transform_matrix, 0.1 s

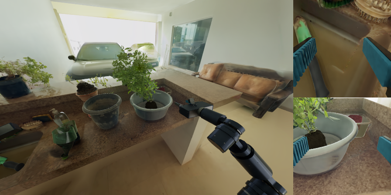R 669 -242 237, 93 28 -26, 29 -96 1, 80. L 504 831 103, 47 56 -69, 80 -59 6, 52. Base. Camera 144 0 589, 86 -1 -51, -1 -100 0
right matrix: 0.242 0.293 0.925 0.669 0.082 -0.956 0.281 -0.242 0.967 0.008 -0.255 0.237; gripper: 0.080
left matrix: 0.370 0.803 0.466 0.504 0.580 -0.592 0.559 0.831 0.725 0.064 -0.685 0.103; gripper: 0.052
base: 0.000 0.000 0.000

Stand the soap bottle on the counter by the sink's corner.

left matrix: 0.436 0.673 0.597 0.525 0.485 -0.735 0.475 0.810 0.758 0.083 -0.647 0.119
